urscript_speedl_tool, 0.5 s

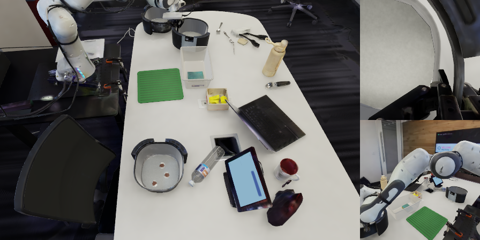R -25 1018 1486, 14 99 -5, -97 14 18, 6. Camera 1120, 0 83 55, 100 0 0

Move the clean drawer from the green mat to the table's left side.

speedl(in_tool([0.000, 0.005, 0.032, 0.00, 0.00, -0.01]), a=5)
rq_move(255)
